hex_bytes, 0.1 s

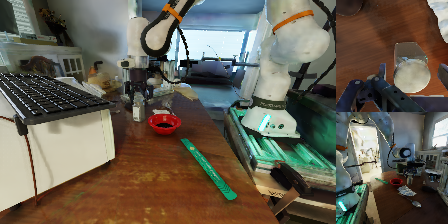R -124 236 607, 0 100 1, 91 0 -41, 77. Camera 322, 2 40 91, 100 -6 0

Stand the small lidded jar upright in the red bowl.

800800828800800800237
